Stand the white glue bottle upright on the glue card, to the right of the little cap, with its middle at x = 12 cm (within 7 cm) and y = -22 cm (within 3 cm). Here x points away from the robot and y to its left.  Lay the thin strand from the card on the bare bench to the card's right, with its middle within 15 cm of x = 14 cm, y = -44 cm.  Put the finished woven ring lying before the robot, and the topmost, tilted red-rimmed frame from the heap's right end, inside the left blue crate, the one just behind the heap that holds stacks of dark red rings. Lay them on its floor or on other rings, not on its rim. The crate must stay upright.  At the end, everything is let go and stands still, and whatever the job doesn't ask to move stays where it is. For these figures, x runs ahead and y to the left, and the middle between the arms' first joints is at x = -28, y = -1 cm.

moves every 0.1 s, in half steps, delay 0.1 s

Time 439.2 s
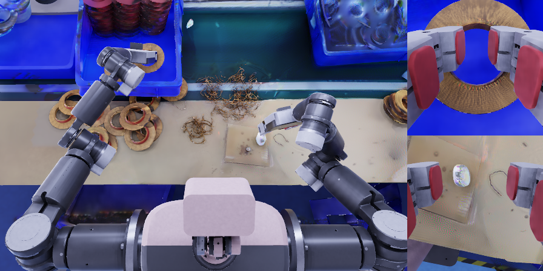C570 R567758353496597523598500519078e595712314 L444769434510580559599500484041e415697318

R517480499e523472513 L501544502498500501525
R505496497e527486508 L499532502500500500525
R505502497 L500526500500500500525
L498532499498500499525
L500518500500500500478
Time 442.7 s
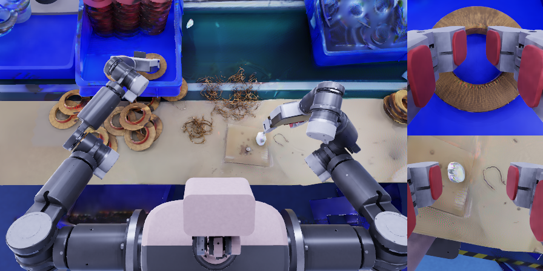C570 R569756353496598520598500517078e601705317 L445778435510581558599499483030e416700317

hold
hold
L500500500500500500505
hold
hold
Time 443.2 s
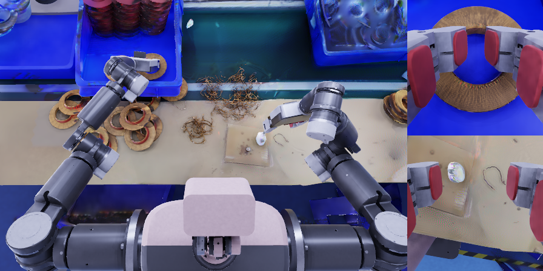C570 R569756353496598520598500517078e601705317 L445778435510581558599499483021e416700317

L500500500500500500508
hold
hold
L500500500500500500506
hold
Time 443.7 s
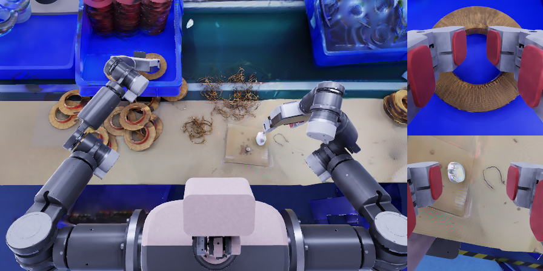C570 R569756353496598520598500517078e601705317 L445778435510581558599499483031e416700317

hold
L500500500500500500505
L500500500500500500505
hold
hold
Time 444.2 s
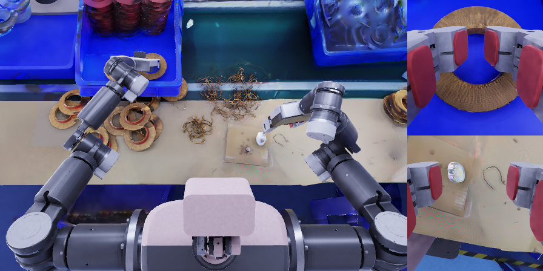C570 R569756353496598520598500517078e601705317 L445778435510581558599499483021e416700317

L500500500500500500509
hold
hold
L500500500500500500507
hold
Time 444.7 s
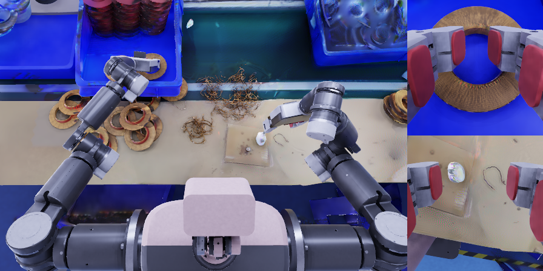C570 R569756353496598520598500517078e601705317 L445778435510581558599499483031e416700317

hold
L500500500500500500505
hold
hold
hold
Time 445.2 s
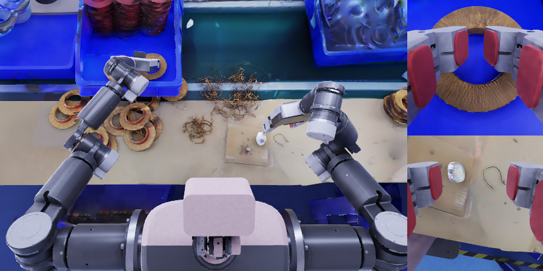C570 R569756353496598520598500517078e601705317 L445778435510581558599499483023e416700317

L500500500500500500508
hold
hold
L500500500500500500507
hold
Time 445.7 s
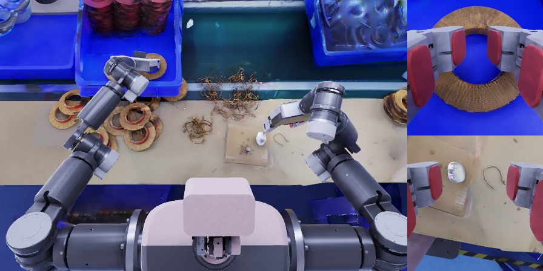C570 R569756353496598520598500517078e601705317 L445778435510581558599499483030e416700317

hold
L500500500500500500506
hold
hold
L500500500500500500505
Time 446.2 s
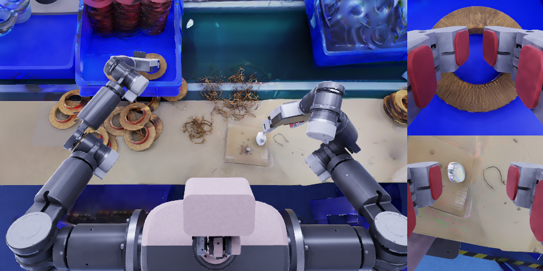C570 R569756353496598520598500517078e601705317 L445778435510581558599499483025e415700317

L498478491500500500505
L496454484
L489438487502500501511
L485434487502500499514
L480416490502500499516
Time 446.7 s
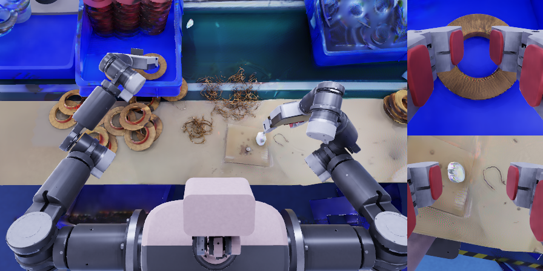C570 R569756353496598520598500517078e601705317 L443767431510580559599500483029e412700317

L471402492504500499522
L471392494507500498517
L472400494506500500518
L478418496504500499512
L485440496502500499510
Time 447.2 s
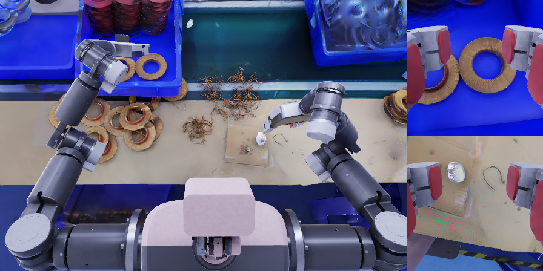C570 R569756353496598520598500517078e601705317 L436741429511578562599500483069e406695318

L490468497
L498490501
hold
hold
hold
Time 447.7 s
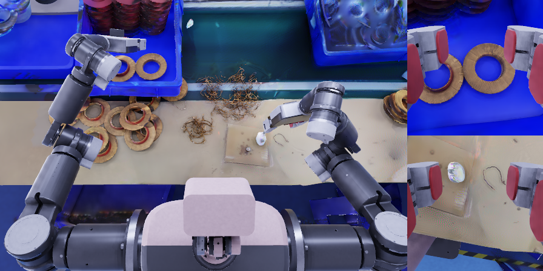C570 R569756353496598520598500517078e601705317 L435737428511578562599500483073e405691318

hold
hold
hold
hold
hold
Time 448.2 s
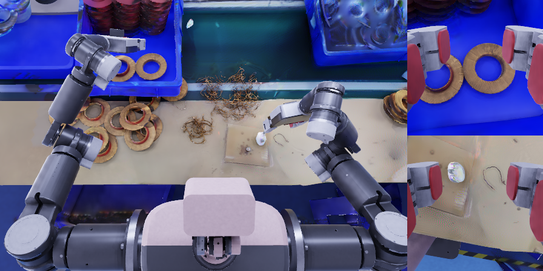C570 R569756353496598520598500517078e601705317 L435737428511578562599500483072e405691318

hold
hold
L500500500500500500505
hold
hold
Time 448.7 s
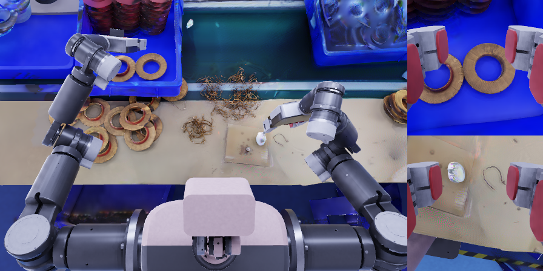C570 R569756353496598520598500517078e601705317 L435737428511578562599500483065e405691318

L500500500500500500505
hold
hold
L500500500500500500506
hold
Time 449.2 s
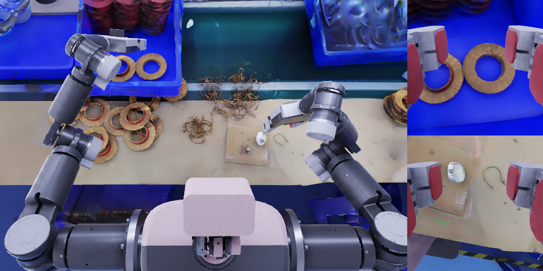C570 R569756353496598520598500517078e601705317 L435737428511578562599500483072e405691318

hold
L500500500500500500505
hold
hold
L500500500500500500505
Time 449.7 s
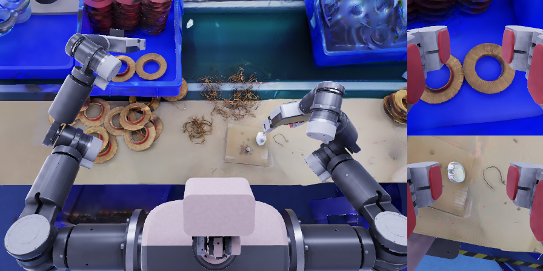C570 R569756353496598520598500517078e601705317 L435737428511578562599500483069e405691318

hold
hold
L500500500500500500506
hold
hold
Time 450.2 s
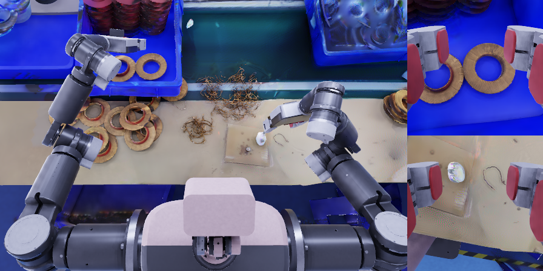C570 R569756353496598520598500517078e601705317 L435737428511578562599500483065e405691318

L500500500500500500508
hold
hold
L500500500500500500505
hold
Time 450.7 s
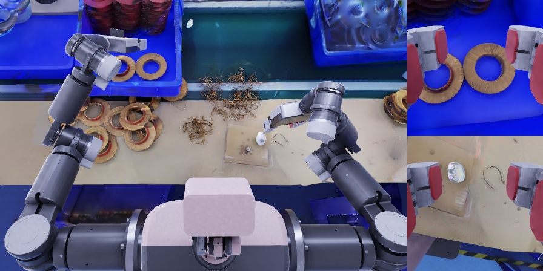C570 R569756353496598520598500517078e601705317 L435737428511578562599500483069e405691318

hold
L500500500500500500506
hold
hold
L500500500500500500507
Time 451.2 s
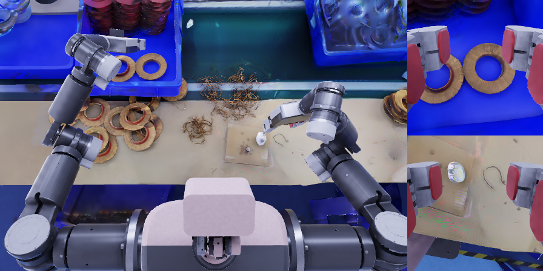C570 R569756353496598520598500517078e601705317 L435737428511578562599500483073e405691318

hold
hold
L500500500500500500508
hold
hold
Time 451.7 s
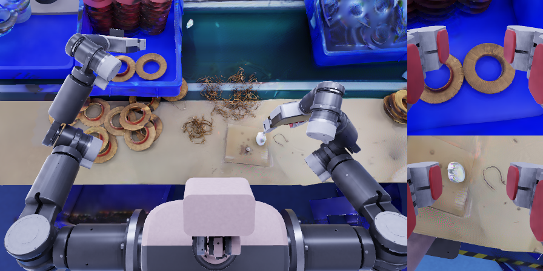C570 R569756353496598520598500517078e601705317 L435737428511578562599500483067e405691318

L500500500500500500506
hold
hold
L500500500500500500507
hold
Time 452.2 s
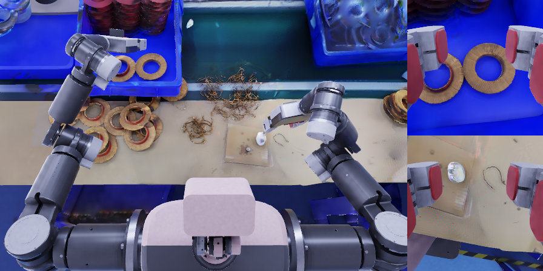C570 R569756353496598520598500517078e601705317 L435737428511578562599500483070e405691318

hold
L500500500500500500506
hold
hold
L500500500500500500505
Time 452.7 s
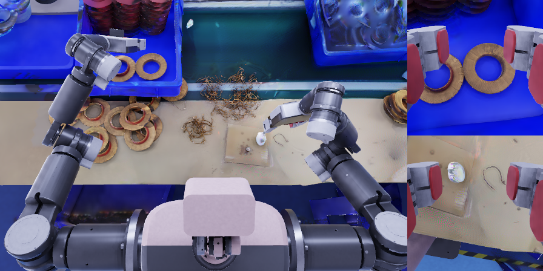C570 R569756353496598520598500517078e601705317 L435737428511578562599500483072e405691318

hold
hold
hold
hold
hold
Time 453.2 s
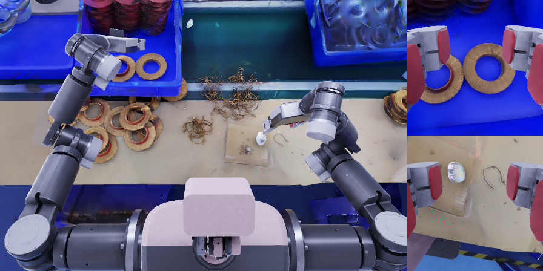C570 R569756353496598520598500517078e601705317 L435737428511578562599500483071e405691318

hold
hold
hold
hold
hold
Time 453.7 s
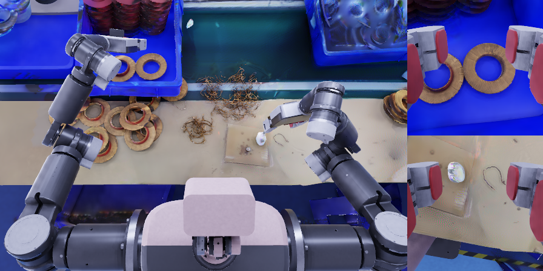C570 R569756353496598520598500517078e601705317 L435737428511578562599500483070e405691318

hold
hold
hold
hold
hold
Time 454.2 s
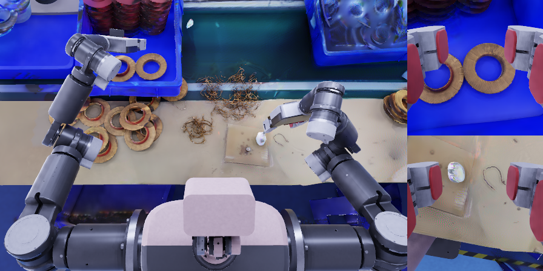C570 R569756353496598520598500517078e601705317 L435737428511578562599500483073e405691318

hold
hold
hold
hold
hold
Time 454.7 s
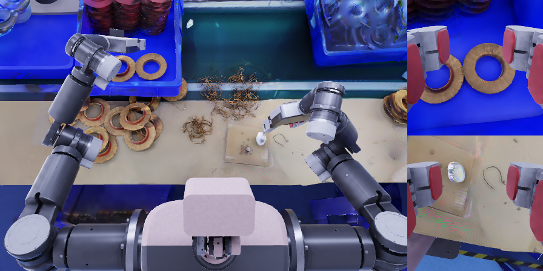C570 R569756353496598520598500517078e601705317 L435737428511578562599500483070e405691318

hold
hold
hold
hold
hold
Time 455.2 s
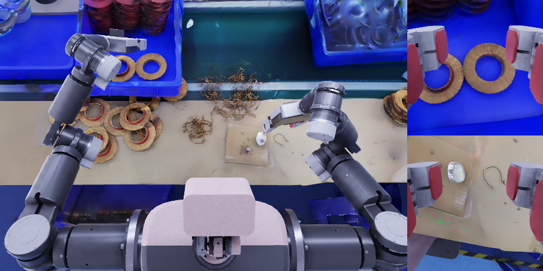C570 R569756353496598520598500517078e601705317 L435737428511578562599500483070e405691318

hold
hold
hold
hold
hold
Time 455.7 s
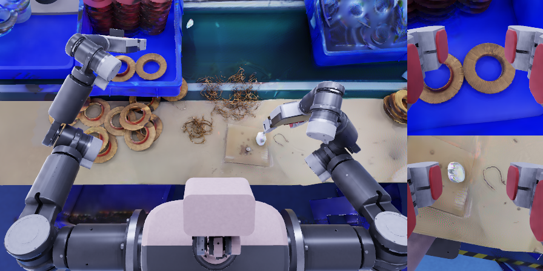C570 R569756353496598520598500517078e601705317 L435737428511578562599500483072e405691318

hold
hold
hold
hold
L500500500500500500506
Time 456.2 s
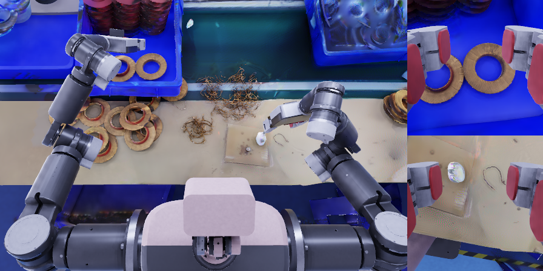C570 R569756353496598520598500517078e601705317 L435737428511578562599500483073e405691318

hold
hold
L500500500500500500505
hold
hold
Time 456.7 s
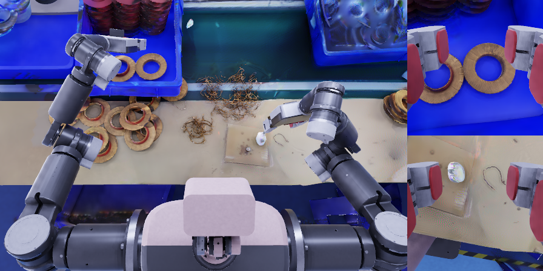C570 R569756353496598520598500517078e601705317 L435737428511578562599500483068e405691318

L500500500500500500507
hold
hold
L500500500500500500507
hold
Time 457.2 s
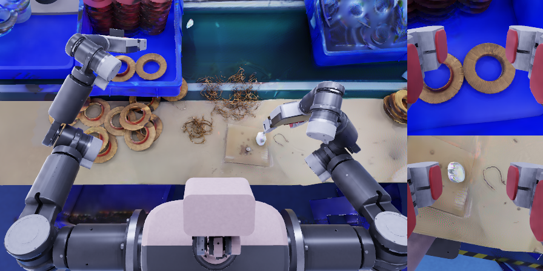C570 R569756353496598520598500517078e601705317 L435737428511578562599500483070e405691318

hold
L500500500500500500507
hold
hold
L500500500500500500507
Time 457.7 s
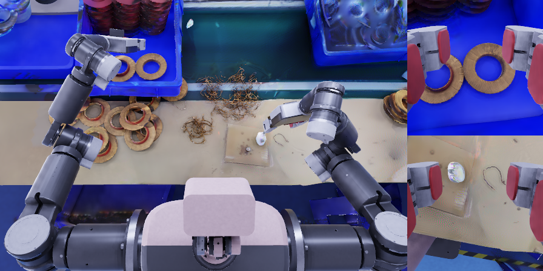C570 R569756353496598520598500517078e601705317 L435737428511578562599500483073e405691318

hold
hold
L500500500500500500507
hold
hold
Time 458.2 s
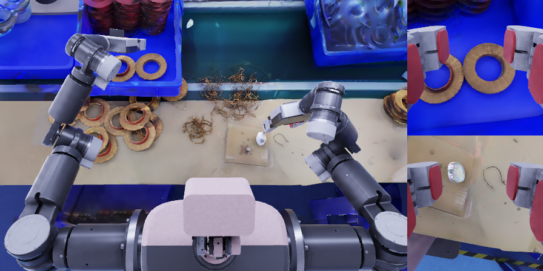C570 R569756353496598520598500517078e601705317 L435737428511578562599500483067e405691318

L500500500500500500507
hold
hold
L500500500500500500508
hold
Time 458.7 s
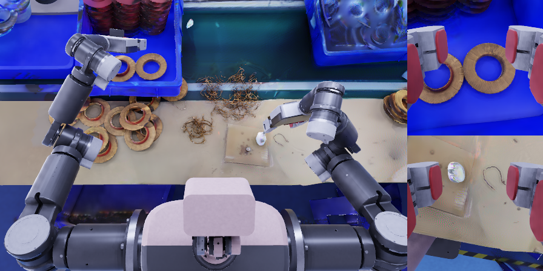C570 R569756353496598520598500517078e601705317 L435737428511578562599500483069e405691318

hold
L500500500500500500507
hold
hold
L500500500500500500507
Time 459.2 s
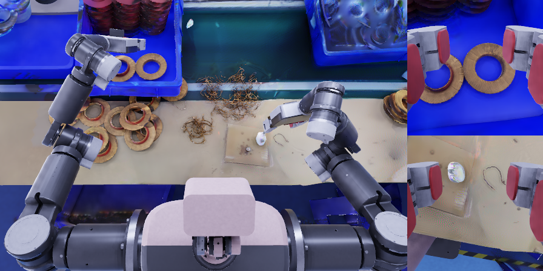C570 R569756353496598520598500517078e601705317 L435737428511578562599500483070e405691318

hold
hold
L500500500500500500505
hold
hold
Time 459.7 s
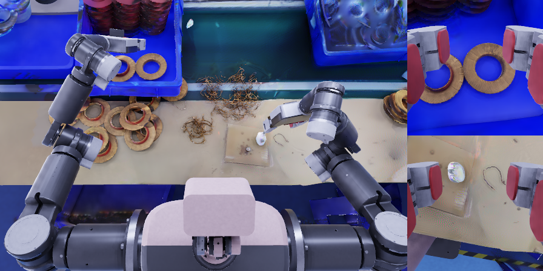C570 R569756353496598520598500517078e601705317 L435737428511578562599500483067e405691318

L500500500500500500506
hold
hold
L500500500500500500505
hold
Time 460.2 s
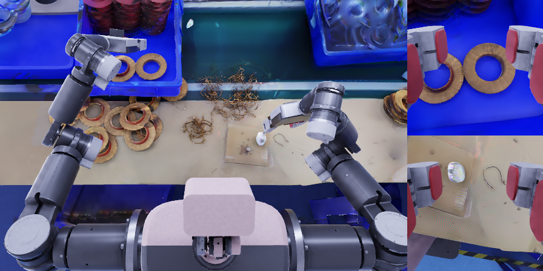C570 R569756353496598520598500517078e601705317 L435737428511578562599500483068e405691318

hold
L500500500500500500505
hold
hold
L500500500500500500506
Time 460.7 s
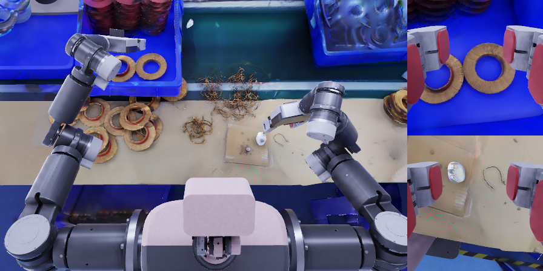C570 R569756353496598520598500517078e601705317 L435737428511578562599500483073e405691318

hold
hold
L500500500500500500505
L500500500
hold
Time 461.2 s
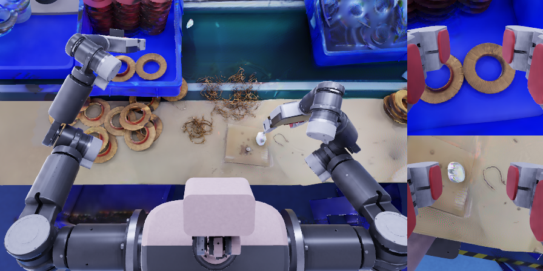C570 R569756353496598520598500517078e601705317 L435737428511578562599500483071e405691318

hold
hold
hold
hold
hold
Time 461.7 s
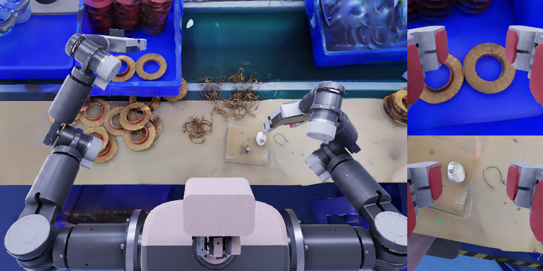C570 R569756353496598520598500517078e601705317 L435737428511578562599500483069e405691318

L500500500500500500505
hold
hold
L500500500500500500506
hold
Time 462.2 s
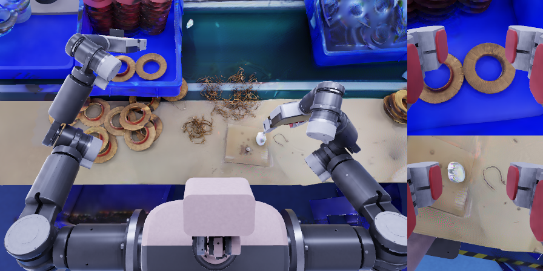C570 R569756353496598520598500517078e601705317 L435738428511578562599500483071e405691318

hold
L500500500500500500506
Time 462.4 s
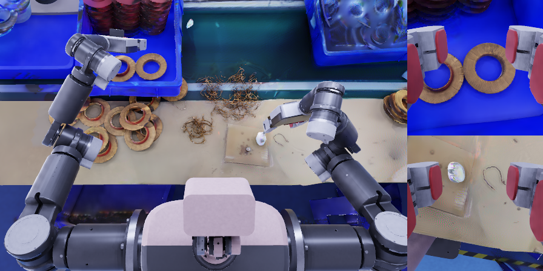C570 R569756353496598520598500517078e601705317 L435738428511578562599500483073e405691318

done
